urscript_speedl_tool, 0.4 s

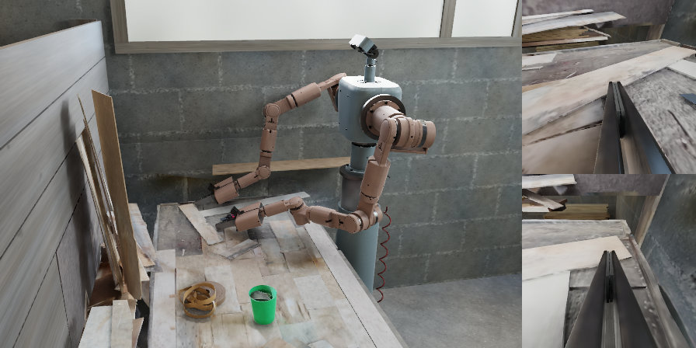R -280 849 1944, -91 40 -13, -15 -1 99, 0. L -167 849 1709, -93 36 8, 9 0 100, 0. Camera 870, 0 34 94, 100 0 0

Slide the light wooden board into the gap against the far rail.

speedl(in_tool([-0.002, -0.005, 0.011, 0.00, 0.00, 0.00]), a=5) # right
rq_move(255) # right
speedl(in_tool([0.001, -0.006, 0.020, -0.01, 0.01, -0.01]), a=5) # left
rq_move(255) # left
